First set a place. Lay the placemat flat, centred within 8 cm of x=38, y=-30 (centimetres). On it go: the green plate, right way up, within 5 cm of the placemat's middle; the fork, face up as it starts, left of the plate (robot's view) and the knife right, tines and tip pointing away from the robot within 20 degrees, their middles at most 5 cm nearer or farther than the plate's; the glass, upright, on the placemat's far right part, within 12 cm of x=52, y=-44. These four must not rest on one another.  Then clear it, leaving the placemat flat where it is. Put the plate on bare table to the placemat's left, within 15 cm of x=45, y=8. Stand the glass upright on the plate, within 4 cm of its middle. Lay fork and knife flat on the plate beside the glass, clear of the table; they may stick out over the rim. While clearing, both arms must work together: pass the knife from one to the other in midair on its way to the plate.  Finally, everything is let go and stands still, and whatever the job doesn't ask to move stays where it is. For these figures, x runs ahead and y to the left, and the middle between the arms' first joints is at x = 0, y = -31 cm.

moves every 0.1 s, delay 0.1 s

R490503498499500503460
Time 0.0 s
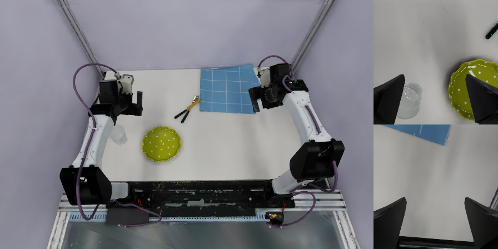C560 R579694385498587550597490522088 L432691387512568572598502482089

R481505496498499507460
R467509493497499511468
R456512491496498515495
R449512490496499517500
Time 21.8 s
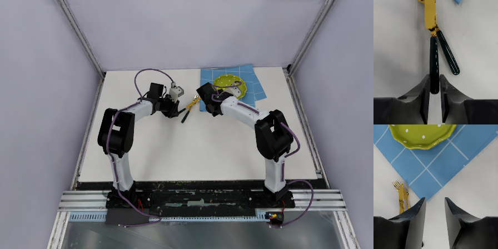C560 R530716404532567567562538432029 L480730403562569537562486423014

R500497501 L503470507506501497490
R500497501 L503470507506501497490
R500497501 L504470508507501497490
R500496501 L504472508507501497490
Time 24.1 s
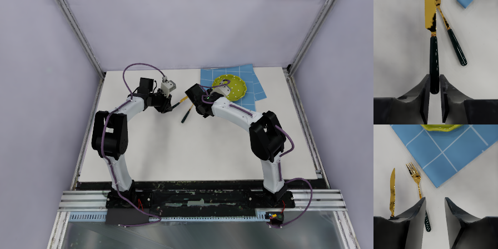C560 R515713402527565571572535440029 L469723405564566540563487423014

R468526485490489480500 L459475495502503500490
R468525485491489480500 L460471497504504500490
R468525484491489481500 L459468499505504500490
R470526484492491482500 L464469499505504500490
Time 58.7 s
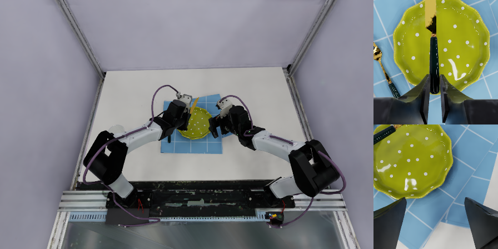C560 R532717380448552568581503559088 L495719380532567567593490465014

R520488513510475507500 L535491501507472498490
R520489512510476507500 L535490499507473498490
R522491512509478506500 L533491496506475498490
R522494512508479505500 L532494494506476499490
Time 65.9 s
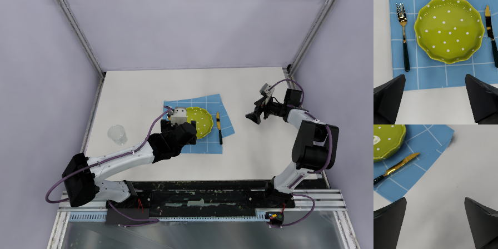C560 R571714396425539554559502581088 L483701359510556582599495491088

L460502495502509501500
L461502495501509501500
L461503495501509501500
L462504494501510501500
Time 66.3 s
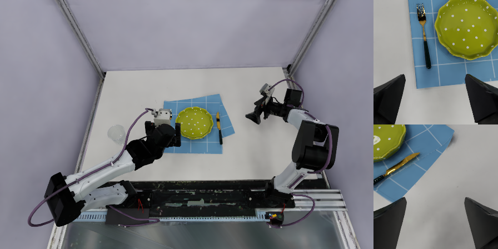C560 R571714396425539554559502581088 L468700358512553584599495489088

L462506493500510502500
L462508491500511503500
L463510490499512504500
L464512489498513504500
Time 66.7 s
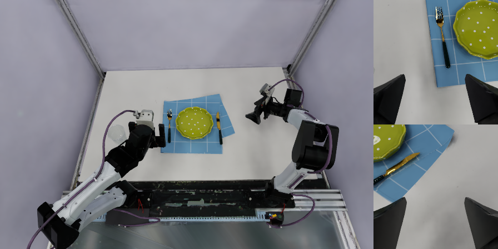C560 R571714396425539554559502581088 L453699357513550586599495488088

L465513489498514504500
L468513489498514504500
L471514488498516503500
L474515488498517502500
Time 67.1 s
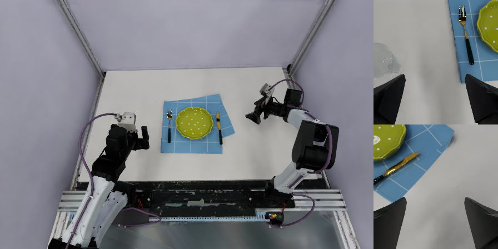C560 R571714396425539554559502581088 L436699355509549587600499490088

L475515489499518501500
L477514490500518500500
L480513492501519499500
L481514493501519498500
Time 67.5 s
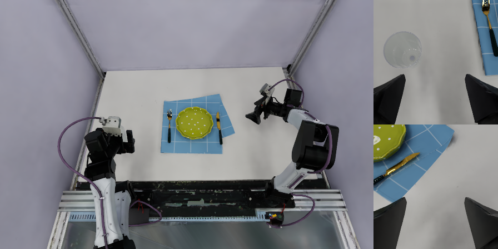C560 R571714396425539554559502581088 L421702351507552585600501491088

L480512495502519498500
L478508497505518498500
L478500499508517500500
L487492503510515501500
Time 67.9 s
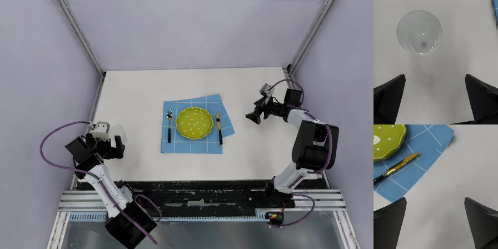C560 R571714396425539554559502581088 L409710348513558581599496487088

L491492508511514502500
L494494511510512501500
L491496512510509501500
L493494511509507500500
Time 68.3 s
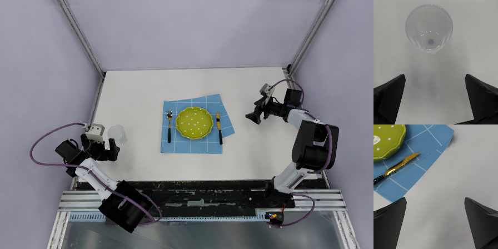C560 R571714396425539554559502581088 L405712348518557580598497481088

L496493514510506501500
L500491516510506502500
L501492517510505501500
L504495515509505500500
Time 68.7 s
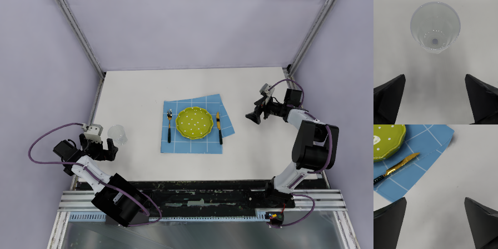C560 R571714396425539554559502581088 L402713350517556581598499479088

L506499514507504498500
L507502512506504497500
L509506512505504496500
L508506509505503496500
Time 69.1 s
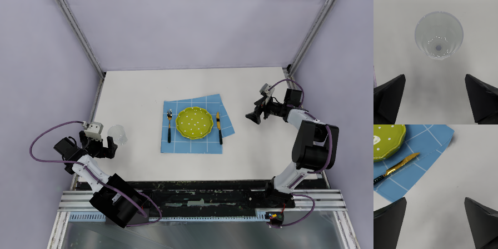C560 R571714396425539554559502581088 L402713353518554582598501478088

L508504507504503496500
L506502505504502497500
L506501504504503497500
L506501503504503497500
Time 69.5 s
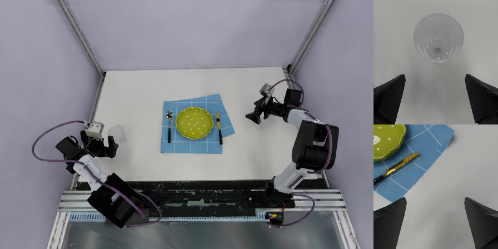C560 R571714396425539554559502581088 L402714354518553583598501478088

L507502503503503497500
L507501502503503497500
L506499502503503497500
L505498502503502498500
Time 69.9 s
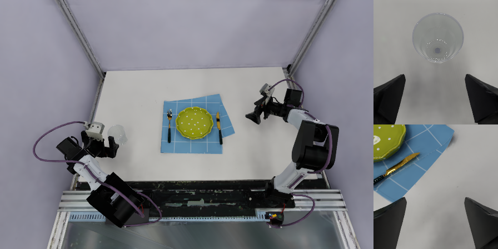C560 R571714396425539554559502581088 L403715354520552583597500477088

L503498502
L502499501
hold
hold
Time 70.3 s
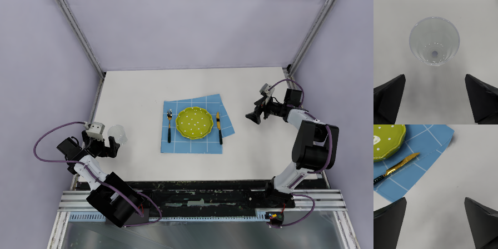C560 R571714396425539554559502581088 L404714354521550584597499476088

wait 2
L501502503
L502505506
L502509509
L501511510
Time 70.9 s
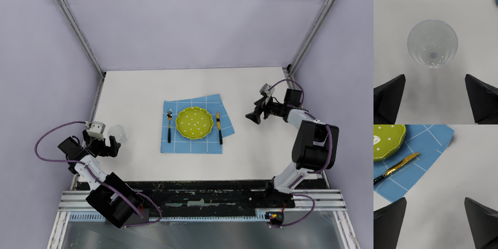C560 R571714396425539554559502581088 L406715356523549584597498474088

L498513512
L497513513498497502500
L495513513499497502500
L494513513499496503500
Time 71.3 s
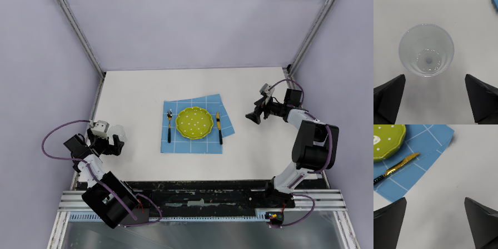C560 R571714396425539554559502581088 L408718359526549583596497472088

L494513513499496503500
L495512513499496503500
L494511513499496503500
L493510512499496504500
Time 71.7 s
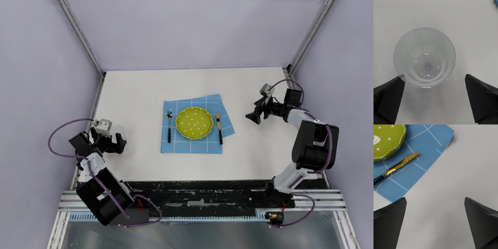C560 R571714396425539554559502581088 L409722363526549583596496473088

L493510511500496503500
L493510510500496503500
L493510510500496503500
L494509510499497503500
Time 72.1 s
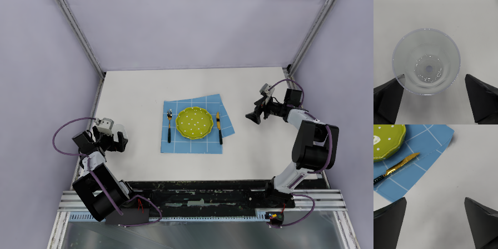C560 R571714396425539554559502581088 L410724365525550583596496473088

L494508510500497504500
L494509510500497503500
L494509510500497503500
L494510510499497503500
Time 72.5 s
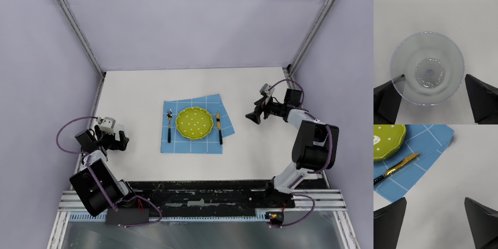C560 R571714396425539554559502581088 L410727368525549583596496473088

L494509510499496503500
L494509510500496504500
L494507508500496503500
L493505505500496503500
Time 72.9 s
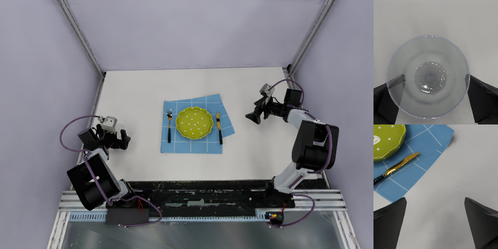C560 R571714396425539554559502581088 L411729370525550583596497473088

L492502503500496503500
L492501502500497503500
L493502501499497503460
L493502501499497503460
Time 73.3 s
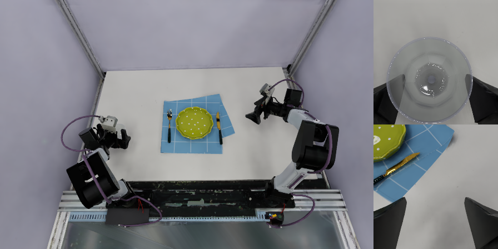C560 R571714396425539554559502581088 L410729371524549583596497474079

L494502501499498503460
L495502501499498503460
L496502500499498502460
L495495501502499503490
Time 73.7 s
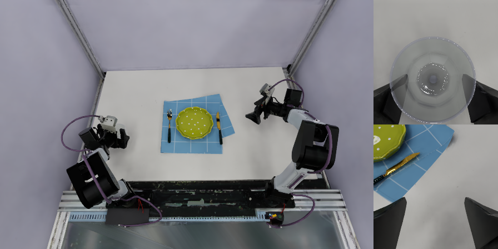C560 R571714396425539554559502581088 L410729371523550584597498475079

L495487502504499504490
L497478502503500504490
L499470502503500503490
L501463501502502501490
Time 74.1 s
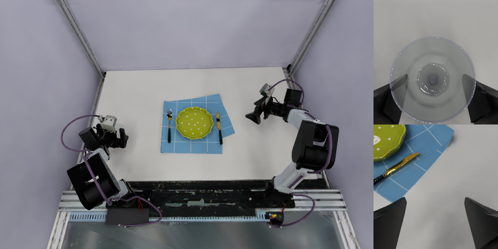C560 R571714396425539554559502581088 L409728370519551584597500478079

L501458503501502499490
L501459504
L503464502500503498490
L504475500499503498490
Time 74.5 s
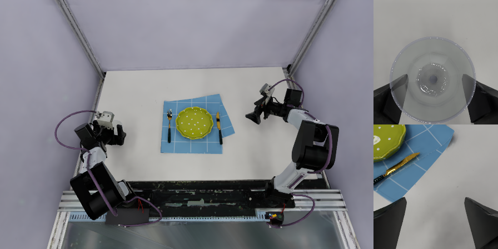C560 R571714396425539554559502581088 L408719371519551584598500478079

L504482500500503498490
L504484501502503499490
L502484503503502500490
L502483505504503501490
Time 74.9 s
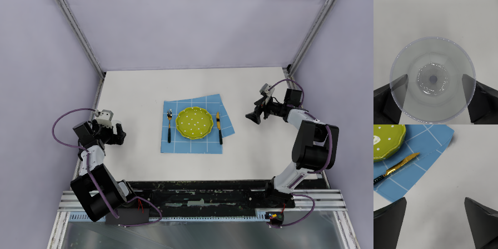C560 R571714396425539554559502581088 L409719370520554582597497478079

L501482505505503501490
L501482506505502501490
L501486505504502501490
L503492503503503500490
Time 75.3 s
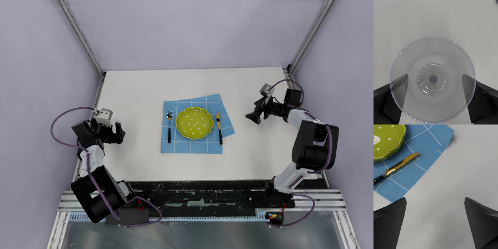C560 R571714396425539554559502581088 L408715371519552583597499478079

L503498501
L503501500
L502502499
L501502499
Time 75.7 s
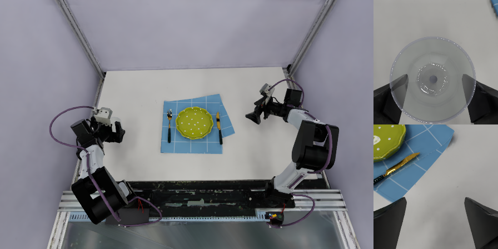C560 R571714396425539554559502581088 L409714371522550584597499475079

L500502499
L500502499
L500502499
L500502500
L500502500
L500502500
L499502499
L509501503
L518501507
L530500512
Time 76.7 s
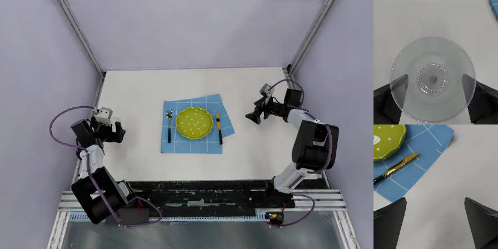C560 R571714396425539554559502581088 L412714372524551583596499473079

L534498516500497500490
L534497517501494501490
L533498518501492500490
L531499518501491500490
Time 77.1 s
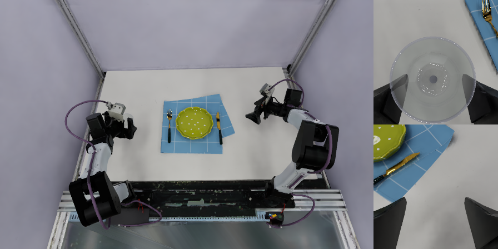C560 R571714396425539554559502581088 L426713377529552581594499467079

L529498519501490500490
L528498521501489500490
L528498523502489500490
L528493526503489501490
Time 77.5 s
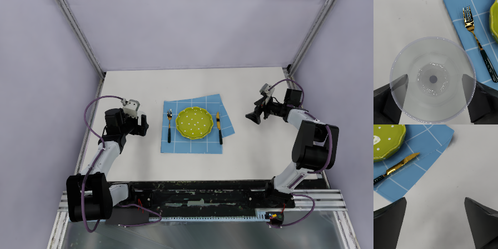C560 R571714396425539554559502581088 L440716379529555578594497467079

L528486530506490501490
L529481534508490500490
L530481534508490499490
L531483533507490499490
